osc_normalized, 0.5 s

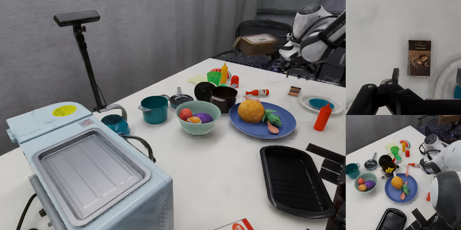R 511 -528 98, 0 -45 -89, -99 -14 7, 81. Camera 312 576 512, 57 -62 -54, -75 -66 -3

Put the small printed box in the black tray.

[0.007, -0.088, -0.165, 0.001, 0.002, -0.013, -0.79]
